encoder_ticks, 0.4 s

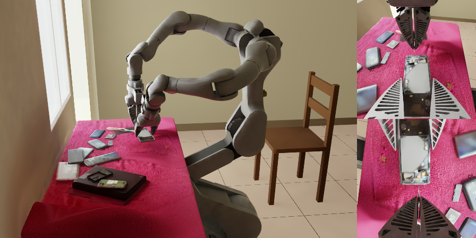R joints 26 -19 -132 -82 48 -31 54, 554 -109 91, 1 0 -100, 98 20 1, 3. L joints 13 59 85 -109 -51 38 -34, 516 21 94, 14 -61 -78, -98 -22 -1, 70. Camera 541 1783 808, -10 -93 -34, -99 11 0
2344,1832,544,1116,2589,1693,2667,3,2194,2714,3015,806,1466,2481,1665,70

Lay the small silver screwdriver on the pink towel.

2321,1813,515,1172,2533,1795,2689,0,2194,2714,3015,806,1466,2478,1666,29
